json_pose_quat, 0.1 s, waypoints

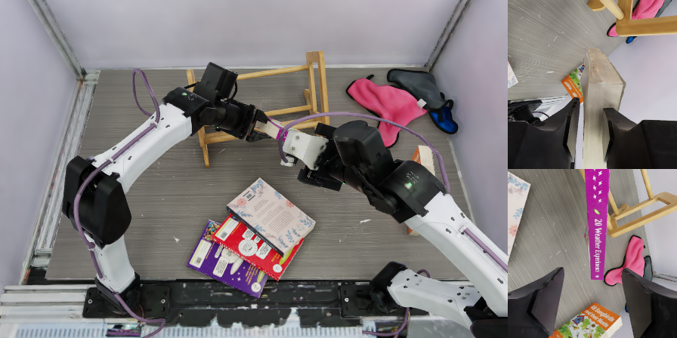R 248 -152 277, 69 41 -59, 72 -33 61, 64. L 356 -33 213, 32 -58 -75, 72 -36 59, 23. Camera -173 -11 966, 49 1 -87, -1 -100 -2
{"right": {"position": [0.248, -0.152, 0.277], "rotation": [0.070, 0.684, 0.573, 0.446], "gripper": 0.064}, "left": {"position": [0.356, -0.033, 0.213], "rotation": [0.355, 0.824, 0.441, 0.006], "gripper": 0.023}}

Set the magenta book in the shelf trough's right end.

{"right": {"position": [0.248, -0.149, 0.281], "rotation": [0.069, 0.685, 0.566, 0.454], "gripper": 0.065}, "left": {"position": [0.353, -0.032, 0.220], "rotation": [0.363, 0.823, 0.437, 0.007], "gripper": 0.000}}
